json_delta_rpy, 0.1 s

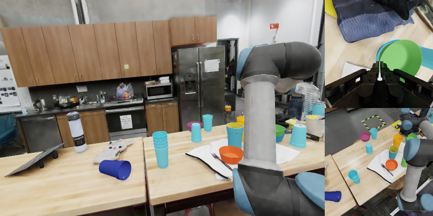R 546 -387 88, -22 -14 -97, -84 -48 26, 4. Camera -211 438 495, 94 -23 -24, -26 -96 -10

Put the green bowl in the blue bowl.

{"arm": {"position": {"x": 0.2, "y": -0.2, "z": -2.1}, "grip": 0.04}}
